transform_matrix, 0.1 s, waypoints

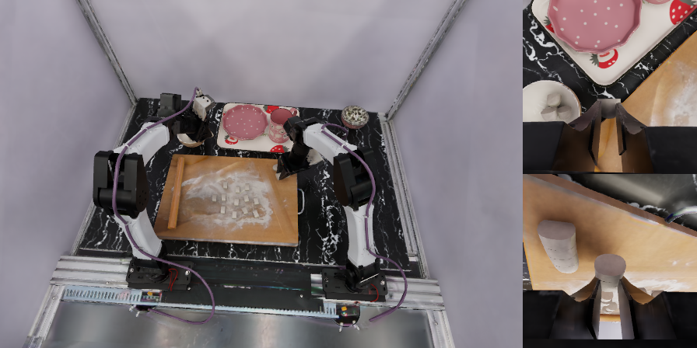R 359 -72 52, -6 13 -99, -92 -39 1, 18. L 469 203 145, 57 -58 -59, -71 -71 1, 17. Camera -162 1 934, 51 0 -86, 4 -100 2
right matrix: 0.381 -0.922 -0.065 0.359 -0.913 -0.387 0.133 -0.072 -0.147 0.009 -0.989 0.052; gripper: 0.018
left matrix: 0.424 -0.706 0.568 0.469 -0.408 -0.708 -0.576 0.203 0.809 0.013 -0.588 0.145; gripper: 0.017

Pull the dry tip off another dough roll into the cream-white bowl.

right matrix: 0.392 -0.917 -0.070 0.358 -0.908 -0.398 0.130 -0.072 -0.147 0.013 -0.989 0.048; gripper: 0.000
left matrix: 0.505 -0.599 0.621 0.510 -0.369 -0.801 -0.472 0.253 0.780 0.009 -0.626 0.143; gripper: 0.000
